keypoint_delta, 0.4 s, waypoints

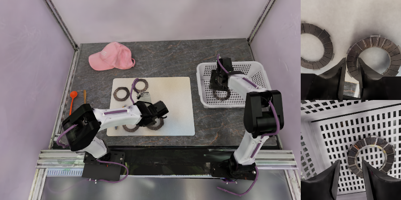R 300 902 525, 8 86 50, 98 1 -18, 39. L -75 908 343, -11 87 48, 98 2 19, 20. Camera 945, -6 89 45, 100 6 0

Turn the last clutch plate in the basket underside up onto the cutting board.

R501501497498501500507500497 L500500501482499497521500505
